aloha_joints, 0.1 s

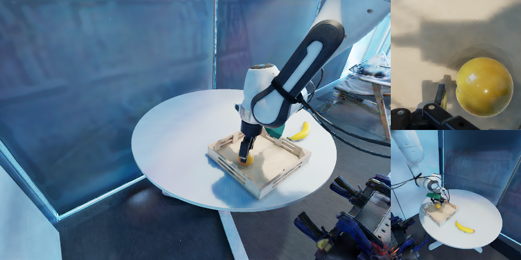R joints 1 35 5 -124 -5 158 -15, 547 68 52, -1 2 -100, -43 90 2, 84. Camera 200 535 558, 69 -46 -56, -57 -82 -4
[0.021, 0.604, 0.085, -2.166, -0.082, 2.755, -0.263, 1.00]

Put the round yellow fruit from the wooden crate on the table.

[0.044, 0.637, 0.058, -2.148, -0.103, 2.772, -0.246, 1.00]
